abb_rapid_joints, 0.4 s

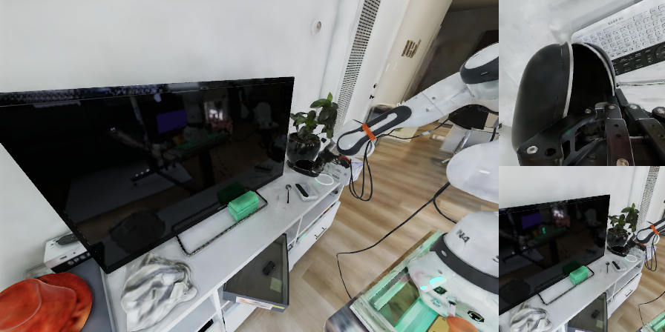R joints -68 52 45 -121 -34 166 -51, 589 -128 132, 29 31 -91, -72 69 0, 4. Camera 49 577 684, 74 -40 -54, -47 -88 2
MoveAbsJ [-67.8,52.3,44.8,-120.6,-34.2,165.8,-51.3], vmax, fine, tool0;
g_MoveTo 4.2;

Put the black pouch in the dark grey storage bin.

MoveAbsJ [-66.9,45.4,42.9,-126.4,-33.6,167.5,-45.1], vmax, fine, tool0;
g_MoveTo 0.0;
